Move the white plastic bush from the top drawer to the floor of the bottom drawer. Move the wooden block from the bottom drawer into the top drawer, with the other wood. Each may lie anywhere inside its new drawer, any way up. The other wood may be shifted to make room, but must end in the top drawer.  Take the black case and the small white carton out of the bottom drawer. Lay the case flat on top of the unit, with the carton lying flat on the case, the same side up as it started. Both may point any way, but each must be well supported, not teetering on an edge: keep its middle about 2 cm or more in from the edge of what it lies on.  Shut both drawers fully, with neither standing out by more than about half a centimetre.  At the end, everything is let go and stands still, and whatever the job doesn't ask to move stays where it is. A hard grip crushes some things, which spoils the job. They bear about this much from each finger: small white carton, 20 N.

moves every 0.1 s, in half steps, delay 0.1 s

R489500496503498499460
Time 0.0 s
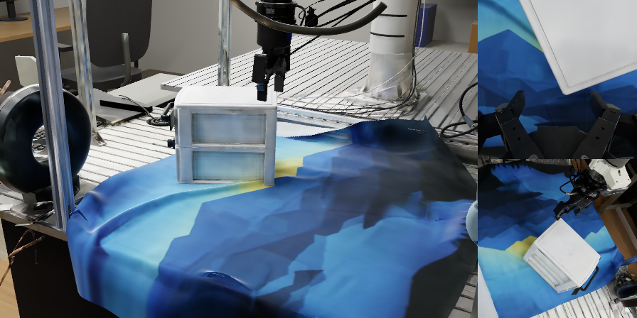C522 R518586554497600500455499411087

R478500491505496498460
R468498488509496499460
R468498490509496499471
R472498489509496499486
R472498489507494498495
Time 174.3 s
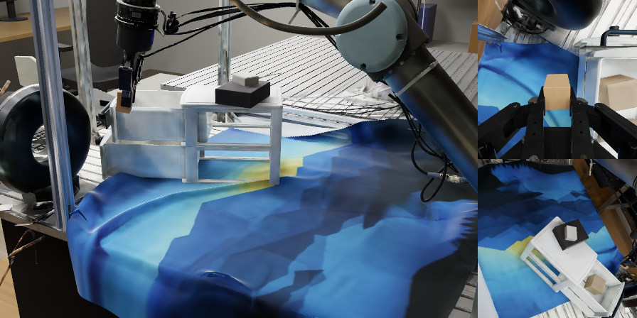C522 R439584549482598503496503400030

R502484533
R502490533506500502490
R502486535
R503494527
R502496529504500501490
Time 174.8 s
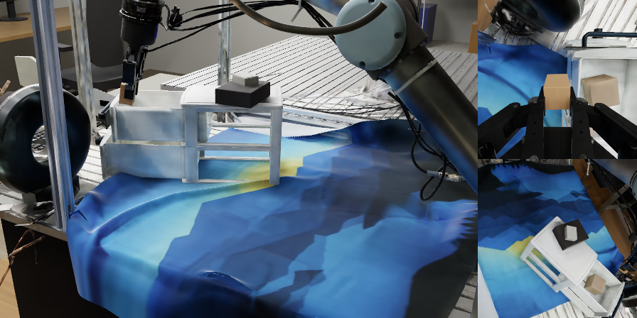C522 R440582555481598506496505400030

R499498530
R502496535506500502490
R501492537
R502498535505500504490
R499494536
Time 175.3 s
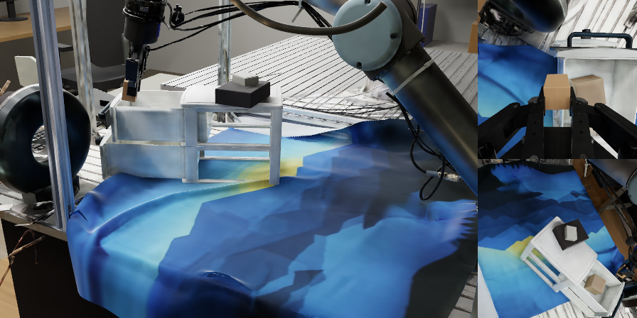C522 R440583563479597509496508400030

R502498533506500502490
R501492530
R499502530504500501490
R497502531504500501490
R495506535506500500490
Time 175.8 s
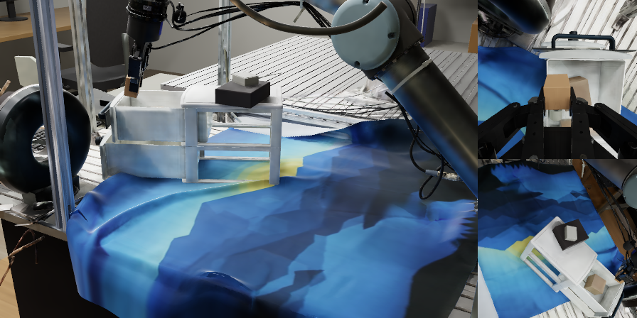C522 R440583569478597512496511401030

R497506535506500500490
R497506535506500500490
R497506535
R495504535506500500490
R498504529
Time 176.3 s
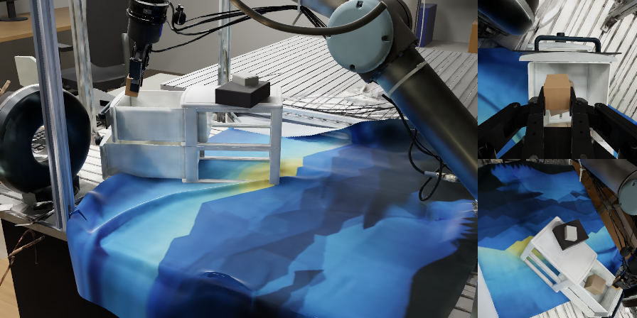C522 R439584577478596517496516401030

R497510525506500500490
R493514523507500498490
R493522525507500498490
R491516524507500498490
R491520522507500498490
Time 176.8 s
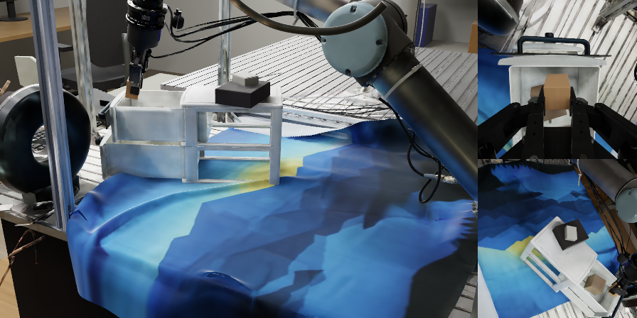C522 R437588581479596521496520402030

R492520527508502497490
R493516519
R494520511503500497490
R495522502501500496490
R492528503
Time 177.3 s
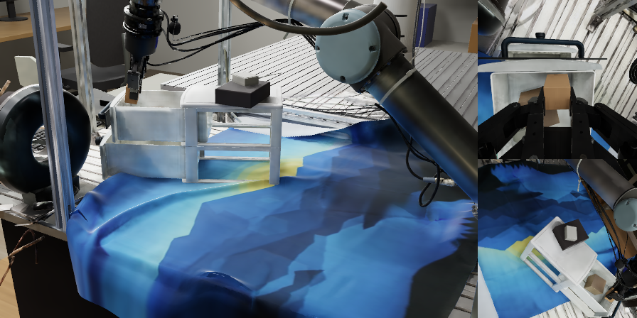C522 R436592585482595525496525403030

R493528502501502496490
R495524502
R497516501
R497512501501500498490
R499510502
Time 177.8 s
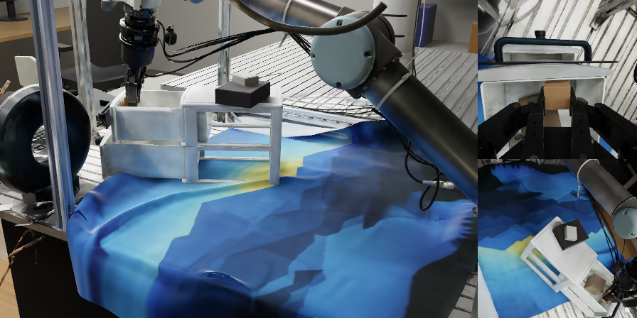C522 R435598585484595526496525403030

R499516502501500496490
R500516500
R498508499
R500512500501502498490
R500504500
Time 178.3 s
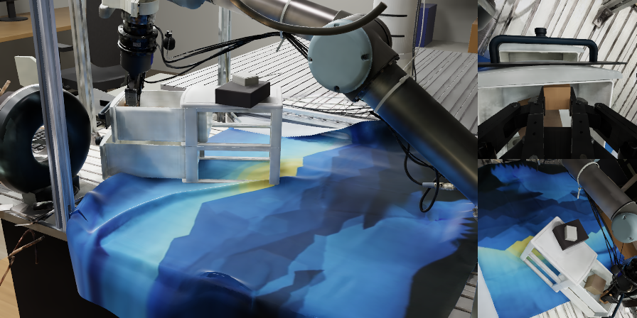C522 R435602585486595526496526403030

R500504500
R500508500499500497490
R499502502
R500504500
R500508500
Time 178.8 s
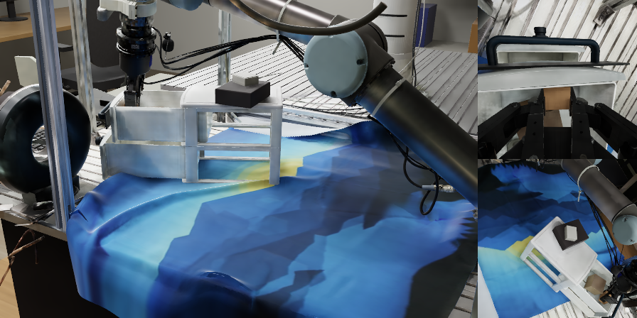C522 R435604585488596526496526403030

R500500500
R500498500
R500500500
R497498501501500498490
R500498500
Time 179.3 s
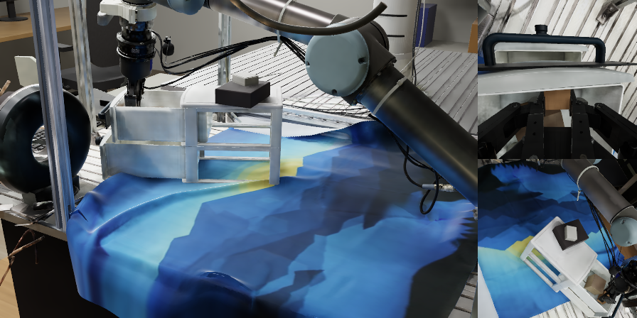C522 R435605586488596526496526403030

R500504500
R502506501
R497498501
R500500500
R500498500
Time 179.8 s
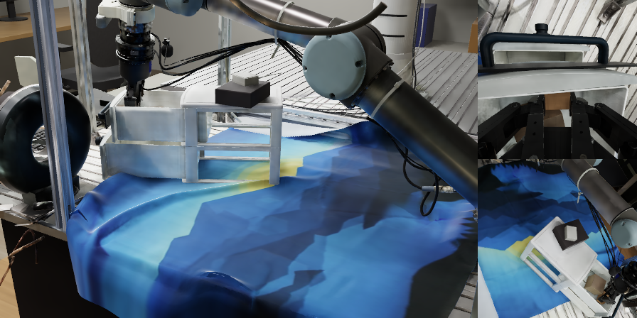C522 R435606585489596526496526403030

R500498500
R500494500
R500494500
R500494500
R499494502
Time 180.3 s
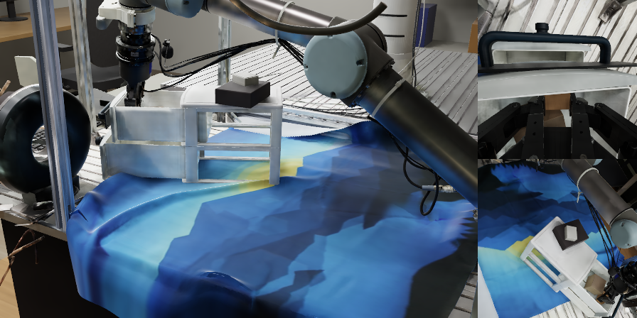C522 R435607585489596526496526403030

R499494502
R500496500
hold
hold
hold
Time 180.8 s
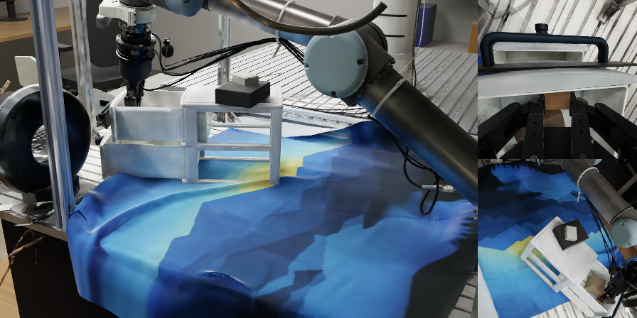C522 R435606585489596526496526403030

hold
R500500500500502500514
R500500500501502498512
R500500500501500498512
R498506499499498497508
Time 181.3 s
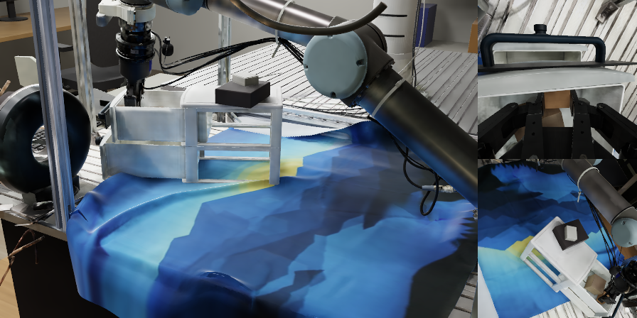C522 R435605586489596527496526404043

R500482500496498505500
R502454501494500511500
R490448503494498515500
R471450502497496518500
R456472503499496519500
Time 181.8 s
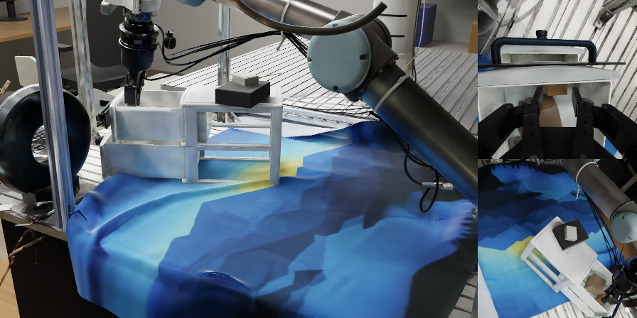C522 R432599586481595523496523403043

R454484504500496517500
R469496503501498509500
R487500501
hold
hold
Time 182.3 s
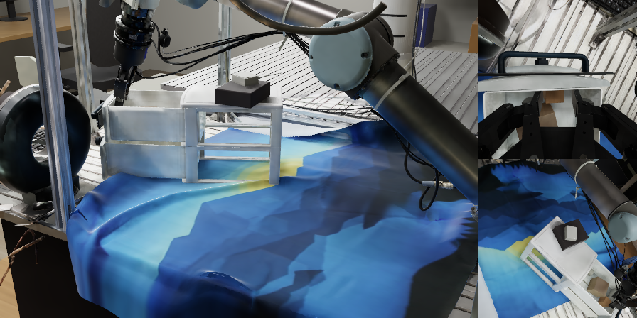C522 R427597586474594523496522403043

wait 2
R497502501
R496500500
R496500500
R496500500499500502500
R496500500
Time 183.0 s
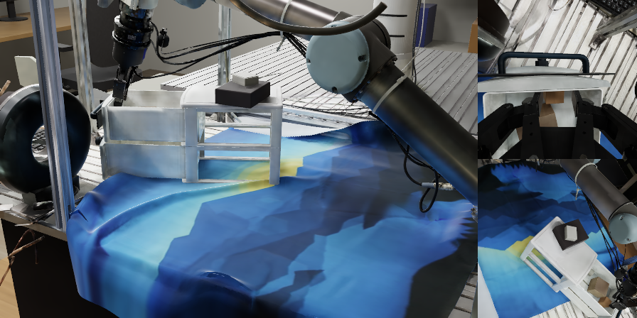C522 R426597586474594523496523403043

R494500500
R495494502
R496500500501500503500
R496500500
R496498499
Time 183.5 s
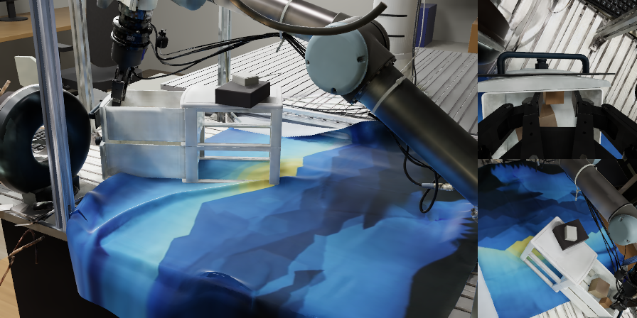C522 R425598586473593523495523403043

R496492499
hold
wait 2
R497500501
R496500500499498502500
R494500500
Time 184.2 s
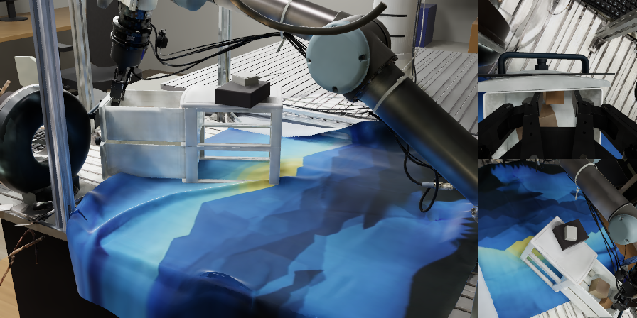C522 R424597586472593523496523403043

hold
R497494503
R497500501
R495500502499498502500
hold
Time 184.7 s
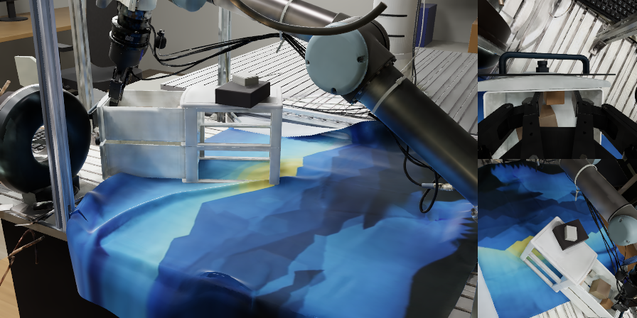C522 R423597586471593522496522403043

hold
R501494503
R501494503
R501494503
hold
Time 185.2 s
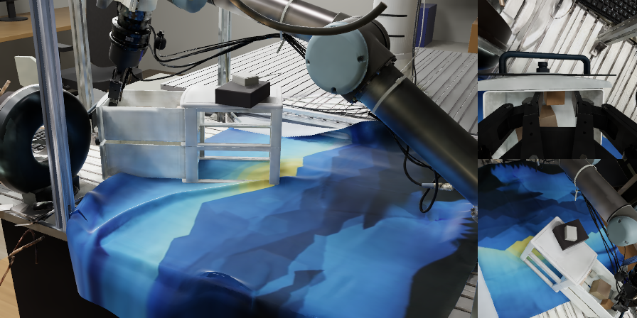C522 R423597586470593522496522403043

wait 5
R510498495494502500500
R521494489488502498500
R530492488484502498500
R520494493490500498500
R520502493490500498500
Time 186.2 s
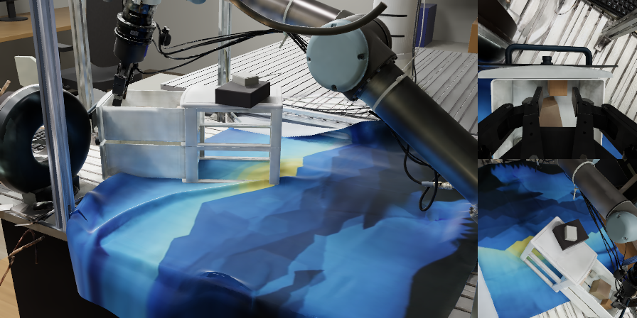C522 R427596585471595515496514401042

R521496489488500498500
R530496488484500498500
R530494490484500498500
R530498488484500498500
R518496492490500498500
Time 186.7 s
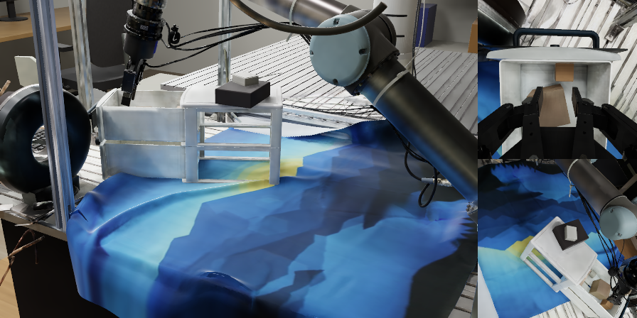C522 R433594582473596505496504400042

R522502493493500497500
R524502494493500495500
R533504491489500494500
R531500491489500494500
R531506491489500494500
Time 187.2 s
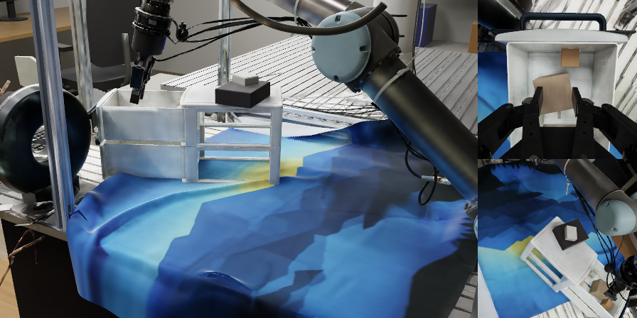C522 R440594580476597497496496400043

R531502492491500495500
R533502493491500495500
R524502494493500495500
R520508493493500497500
R519516490491498496500
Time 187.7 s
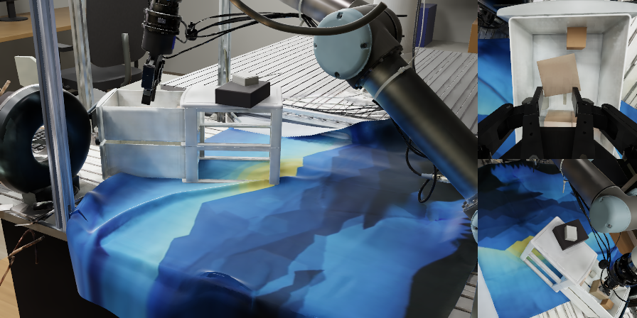C522 R446594578480597491496490401043

R524524488487498495500
R524520488487498495500
R523524491487500495500
R514528490486500497500
R504524491485500499500
